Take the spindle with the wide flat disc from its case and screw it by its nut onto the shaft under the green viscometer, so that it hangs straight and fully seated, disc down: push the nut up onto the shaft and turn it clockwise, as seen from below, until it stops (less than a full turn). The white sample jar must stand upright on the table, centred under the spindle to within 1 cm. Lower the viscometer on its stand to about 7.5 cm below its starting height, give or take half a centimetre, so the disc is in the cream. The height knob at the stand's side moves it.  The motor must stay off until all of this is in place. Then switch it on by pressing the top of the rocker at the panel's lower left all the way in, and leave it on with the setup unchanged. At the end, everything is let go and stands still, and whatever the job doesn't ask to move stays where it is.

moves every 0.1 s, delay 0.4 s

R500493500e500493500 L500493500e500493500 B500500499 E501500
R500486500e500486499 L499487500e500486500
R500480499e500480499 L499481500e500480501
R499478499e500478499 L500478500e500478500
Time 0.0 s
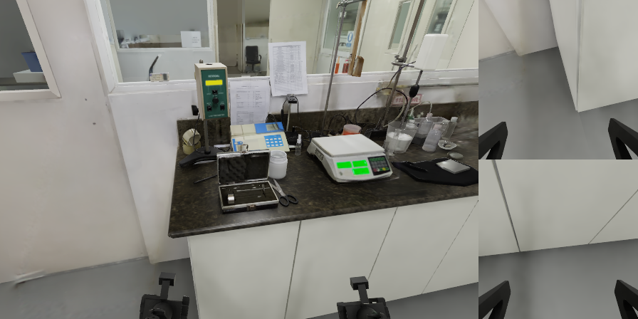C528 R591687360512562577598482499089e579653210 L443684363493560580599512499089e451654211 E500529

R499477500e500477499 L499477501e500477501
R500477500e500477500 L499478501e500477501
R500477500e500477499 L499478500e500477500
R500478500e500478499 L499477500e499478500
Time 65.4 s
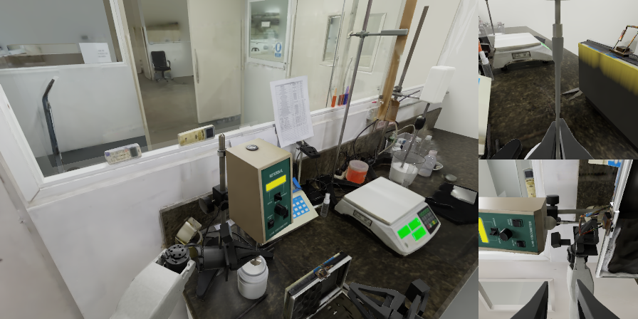C529 R556615325429500570500600499023e628637185 L515635363598508518518503402004e423643251 E500529

L499501498500481500498
L499500498500481499498
L499499498500481499498
L499498499500481499498
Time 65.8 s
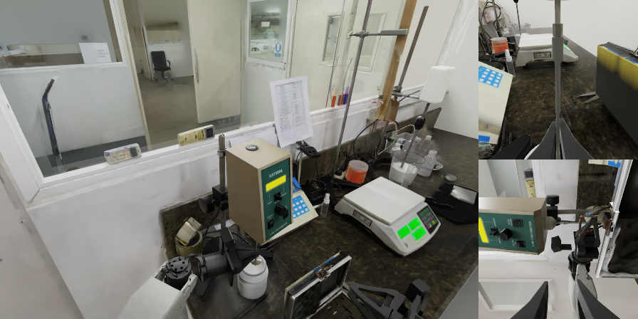C529 R556615325429500570500600499023e628637185 L515635364592506539539503408004e424647243 E500529

L499498499500481499498
L499498499500481499498e532511473
L500497499501480499498e536511475
L500497499501480499498
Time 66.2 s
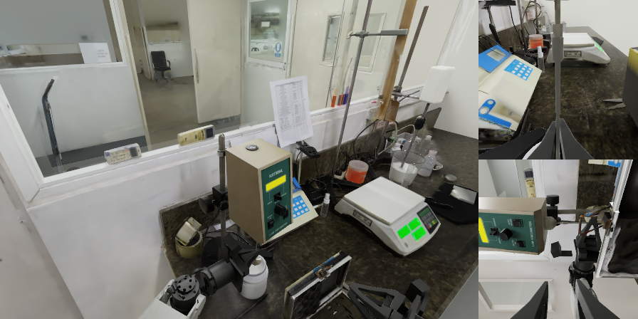C529 R556615325429500570500600499023e628637185 L514635365578506562562503422004e430651232 E500529

L501497499500481499498
L501497499500481499498
L501497499501481499498
L501497499501481499497
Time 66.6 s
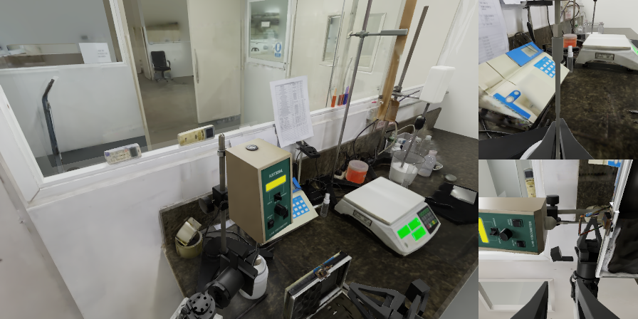C529 R556615325429500570500600499023e628637185 L514635365558505581581503442004e441656223 E500529

L501497499500481499497
L501497499500480499497
L502497499500488499521
L503497499500497500521
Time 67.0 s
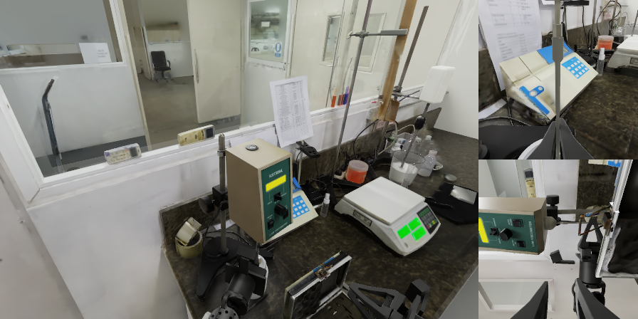C529 R556615325429500570500600499023e628637185 L513635365534504594594503466004e455658216 E500529

L502498499501501501517
L498499500
hold
hold
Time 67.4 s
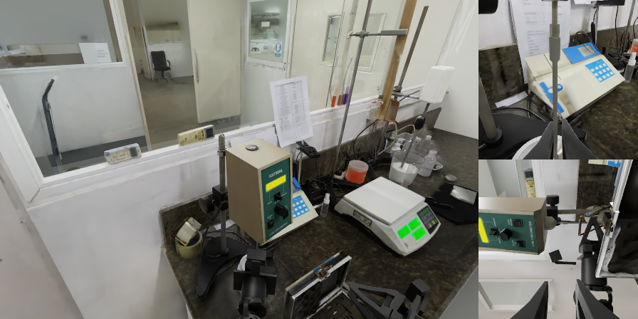C529 R556615325429500570500600499023e628637185 L514635365514504599599501486014e467658212 E500529

hold
hold
hold
hold
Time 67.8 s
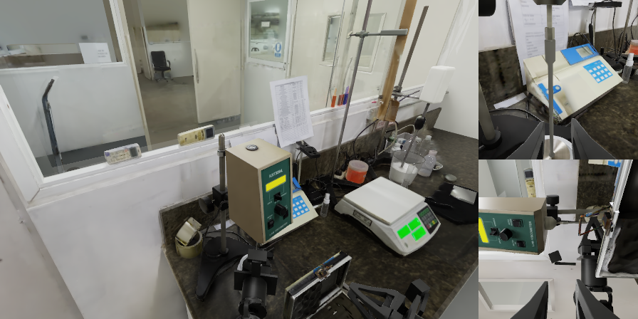C529 R556615325429500570500600499023e628637185 L514635365514504599599501486024e467658212 E500529

hold
L500500500499507500493
L501501500499515500493
L496501501500518501500
L498500501500518502500
L498498501500518501500
L499497501500518500500
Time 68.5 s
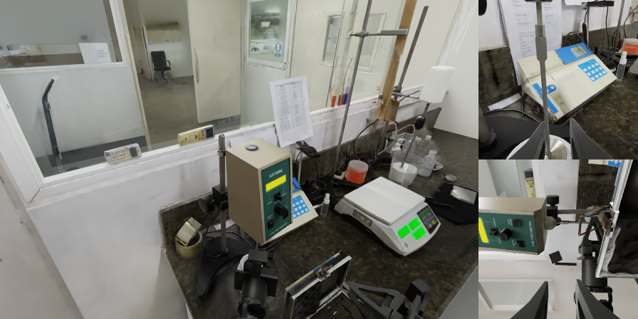C529 R556615325429500570500600499023e628637185 L515635364521504598598502478019e464658213 E500529

L498497501501518501500
L499497501501518501500
L498497501500518501500
L498497502500518501500
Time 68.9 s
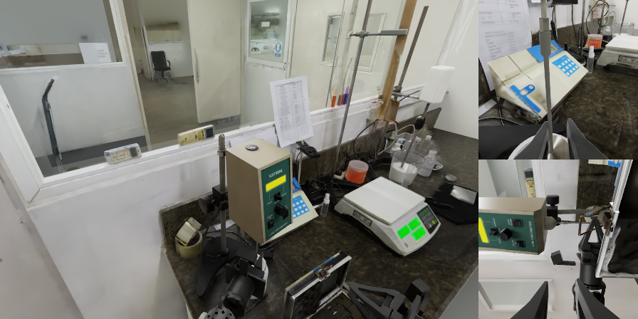C529 R556615325429500570500600499023e628637185 L515636364546505588588502453017e450657217 E500529

L498497502500518500500
L498497503500518500500
L498497503500510501484
L497497504501502501484
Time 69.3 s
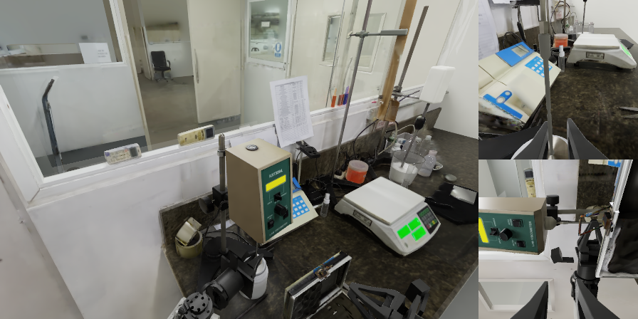C529 R556615325429500570500600499023e628637185 L515636363568506573573503432017e437655225 E500529

L501498501
L501497502
L501498501
L501498501
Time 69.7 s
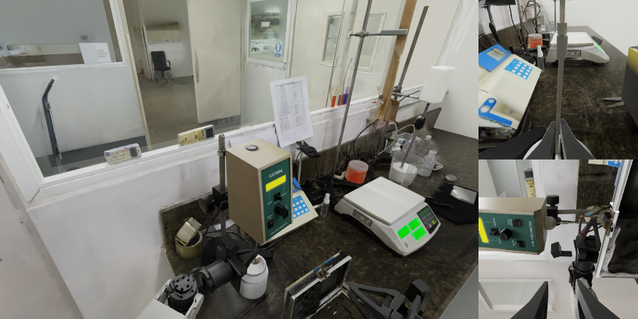C529 R556615325429500570500600499023e628637185 L513635364581507559558504419004e429651233 E500529

L501498501500492499498
L500498501500485499498
L501497500500482498498
L501498499500483498497
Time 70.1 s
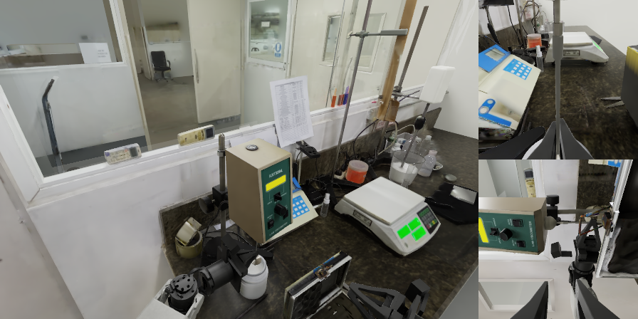C529 R556615325429500570500600499023e628637185 L514635364581507559558504419004e430651232 E500529

L501500498500483499497
L501499499500482499497
L501499499500482499497
L501499499500483499497
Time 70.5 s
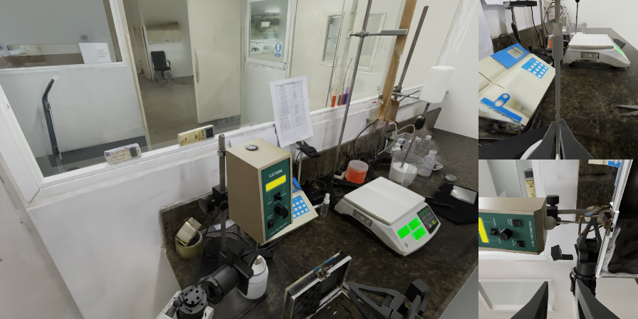C529 R556615325429500570500600499023e628637185 L514635365568505573573503432004e436654226 E500529

L502499498500483499497
L502499498500483499497
L502498499500482499497
L502497499500483499497
